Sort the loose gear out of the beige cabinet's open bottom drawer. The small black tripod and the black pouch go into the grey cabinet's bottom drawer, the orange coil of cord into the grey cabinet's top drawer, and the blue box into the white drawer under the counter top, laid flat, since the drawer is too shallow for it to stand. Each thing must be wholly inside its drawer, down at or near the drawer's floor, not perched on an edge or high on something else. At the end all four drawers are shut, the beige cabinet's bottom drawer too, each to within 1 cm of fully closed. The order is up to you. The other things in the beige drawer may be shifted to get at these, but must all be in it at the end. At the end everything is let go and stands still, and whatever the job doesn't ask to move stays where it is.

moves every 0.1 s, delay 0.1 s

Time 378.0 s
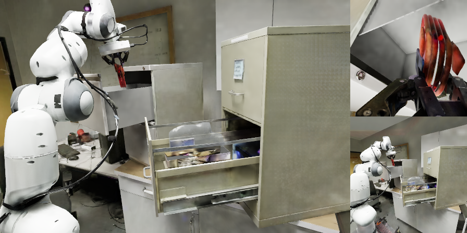C514 R426500528497579561404514477024e412521395

R479531518494486496490
R481536516493486496490
R483537513493487496490
R485540510492488496490
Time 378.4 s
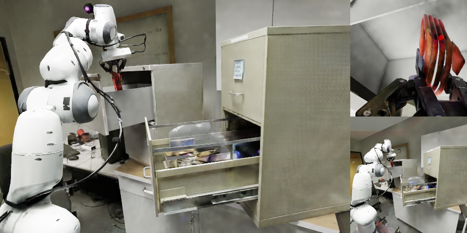C514 R419510532489584554409513461024e413524400

R486543507492488496490
R487544505491488496490
R487547503491488496490
R487549502490489496490
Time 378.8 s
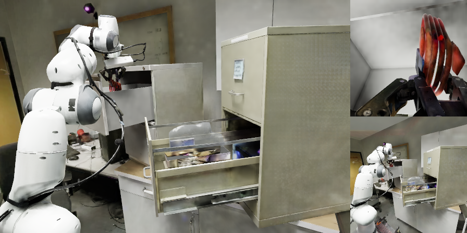C514 R415524534484589543416511447024e414526404

R487548502491489496490
R490535501494493496490
R493530500494494497490
R495527499495495497490
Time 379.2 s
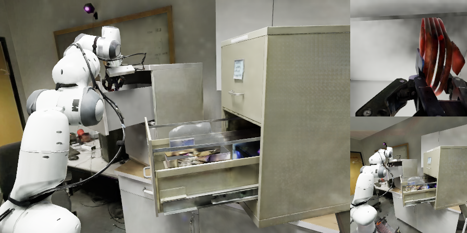C514 R412535534482592534422507438024e415527406

R495526499495496497490
R496525500495496498490
R496522500495497498490
R496519500496498498490
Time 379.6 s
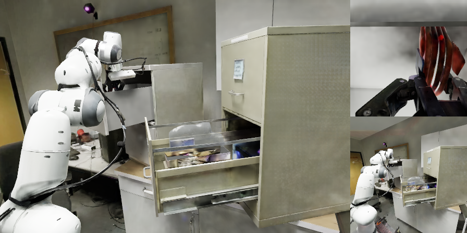C514 R411541534480594528425504434024e415528407

R496515500497498498490
R497513500498499498490
R497513500498499498490
R497514500498499498490
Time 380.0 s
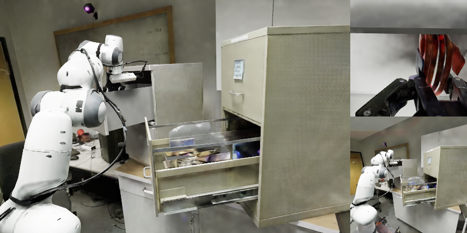C514 R410545534479595525427502432024e415529409

R497513500497499498490
R497511500
R498508500
R498506501
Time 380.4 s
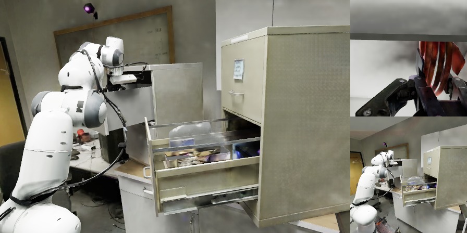C514 R410547533479595523427501431024e416529409

R498506501
R498506501
R498506501
R499506501
R500506501
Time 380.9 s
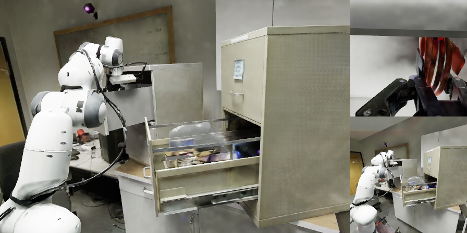C514 R410547534479595523428501431024e415529409

R501506501
R501506501
R501506500
R501506500
R502506500499501500540
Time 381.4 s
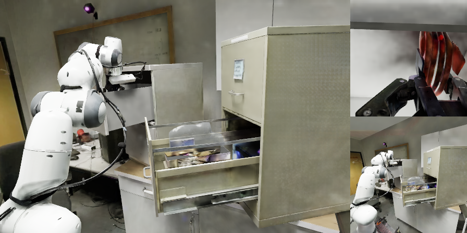C514 R409547534480595523428502431024e415529409

R502506500499501500540
R501505500500501500540
R501502501500501500532
R501497501501501500523
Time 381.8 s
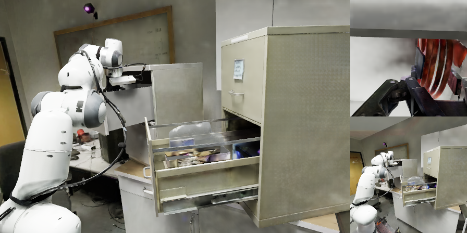C514 R409550533480596521428501431052e415530409

R501495501502501500514
R501495501502501500505
R501496500
R501497499
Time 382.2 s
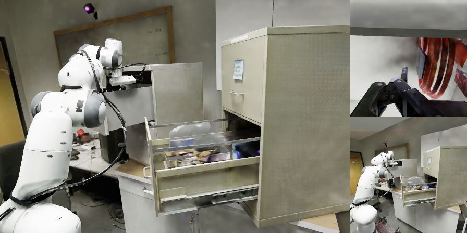C514 R410549534480595522428501431066e415530409

R500498498
hold
hold
hold
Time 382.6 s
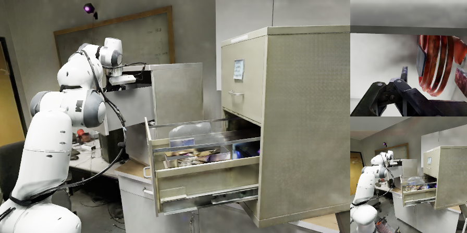C514 R410548534481595523427502431066e415529409

hold
R501496499501501500500
R501490499502501499500
R503475497505503498500
